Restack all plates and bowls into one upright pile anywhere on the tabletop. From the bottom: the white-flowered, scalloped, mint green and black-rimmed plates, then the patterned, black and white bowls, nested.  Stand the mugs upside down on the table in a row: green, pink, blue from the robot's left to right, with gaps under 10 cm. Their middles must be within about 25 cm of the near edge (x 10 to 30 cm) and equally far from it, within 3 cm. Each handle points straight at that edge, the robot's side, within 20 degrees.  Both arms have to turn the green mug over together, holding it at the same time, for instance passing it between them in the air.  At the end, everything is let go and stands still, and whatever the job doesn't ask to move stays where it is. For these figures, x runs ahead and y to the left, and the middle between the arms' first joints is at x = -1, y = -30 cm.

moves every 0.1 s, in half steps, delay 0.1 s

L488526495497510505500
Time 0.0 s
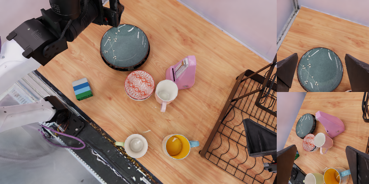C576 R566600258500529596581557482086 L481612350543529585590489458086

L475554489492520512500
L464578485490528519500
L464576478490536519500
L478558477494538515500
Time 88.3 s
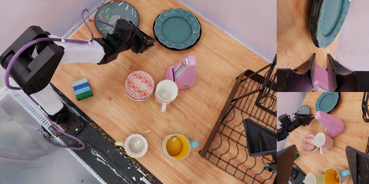C576 R566600258501529596581557482086 L518672351564554555541416535019

L526516512
L529510513
L530508514
L530510514
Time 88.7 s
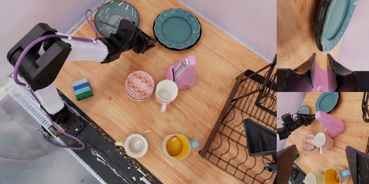C576 R566600258501529596581557482086 L519675352563555554542416536019

L525506511
L520502509
L518498506
L518498506
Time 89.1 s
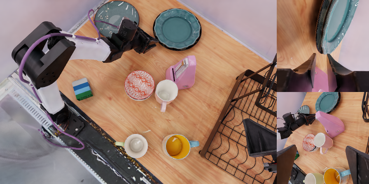C576 R566600258501529596581557482086 L520676353564555554542416536019

L517498504
L517498504
L514500504
L510498502
L504498502
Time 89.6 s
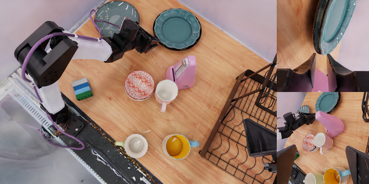C576 R566600258501529596581557482086 L522676353565554555541416535019

hold
hold
hold
hold
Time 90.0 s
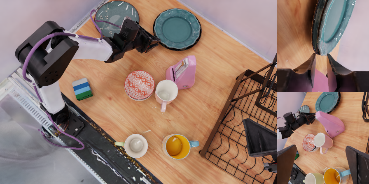C576 R566600258501529596581557482086 L523676353565553555540415535019

L503504503
L508508506
L508510506
L509514505498502501500
L509514505
L509510505
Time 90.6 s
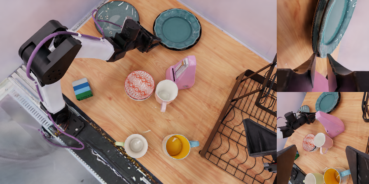C576 R566600258501529596581557482086 L524677355565553555540415535019

L505508503
L502504499
hold
hold
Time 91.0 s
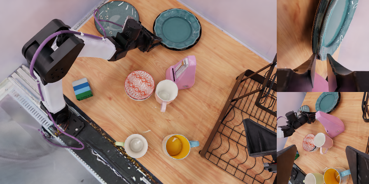C576 R566600258501529596581557482086 L525678355565553555540415535019

hold
L509504505
L517508514
L516508513
L508508506
L499508498
L497504497
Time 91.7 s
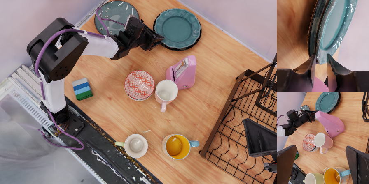C576 R566600258501529596581557482086 L527678357565553555540415534019

L497504497
L499504498
L499504498498500501481
L499504498498500501481
L499502498498500501488
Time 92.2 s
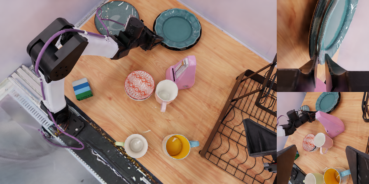C576 R566600258501529596581557482086 L527679357564554555541416535004

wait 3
L497484497
L494468492
L483464486502500499497
L472458476503500497497
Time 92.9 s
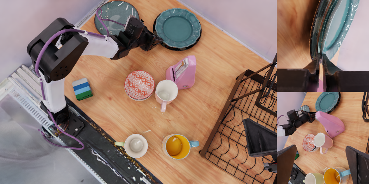C576 R566600258501529596581557482086 L527679357564554554541416535004

L466460471506500495497
L464462470506500492497
L471464475508500491497
L480470483508500491497
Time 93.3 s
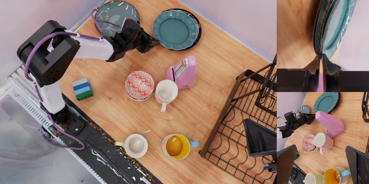C576 R566600258501529596581557482086 L523676353564554555541416536004

L482476484508502494497
L482480484506502495497
L479480481506502495497
L475480479506502495497
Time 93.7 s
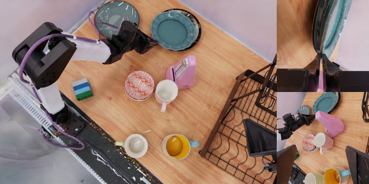C576 R566600258501529596581557482086 L521675352565552556539415535004

L475482479506502495497
L479486481505502496498
L483488486
L488488489
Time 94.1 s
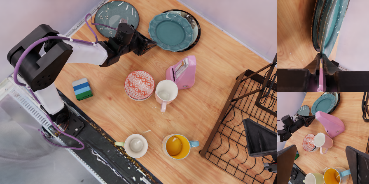C576 R566600258501529596581557482086 L519674350565550557538414534003

L489488491
L488490489
L488490489
L491490492
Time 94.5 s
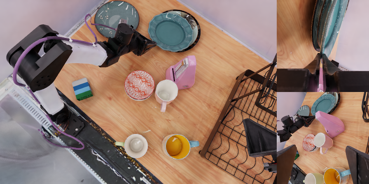C576 R566600258501529596581557482086 L518673350565550557537413533003

L496492495502502499518
L500494500502502499518
L502496499502502499516
hold
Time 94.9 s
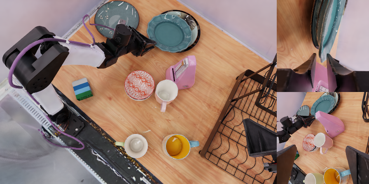C576 R566600258501529596581557482086 L518672349567549556537413532020

hold
L500504503
L500506503
L498506501
L500504503
L498504501
L498504501
L498504501
L497504503
L497504503
L498504501
L500504500
L500504500
L500504500
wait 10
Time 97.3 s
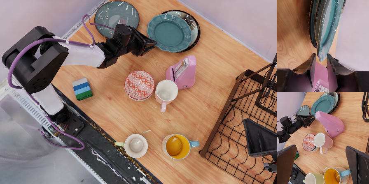C576 R566600258501529596581557482086 L518672349567549556537413532020

hold
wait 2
L506508510502500499500
L513518518502500496500
L513514518
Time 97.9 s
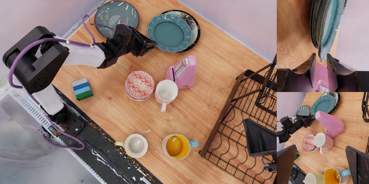C576 R566600258501529596581557482086 L518675349566550556538413532020

L513498515505500493500
L507486512505500496500
L506486510
L506486510
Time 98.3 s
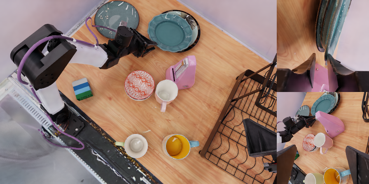C576 R566600258501529596581557482086 L519676349567549556537413532021

L506486510
L506486510503500497479
L505486509503500497479
L502492506502500499487
hold
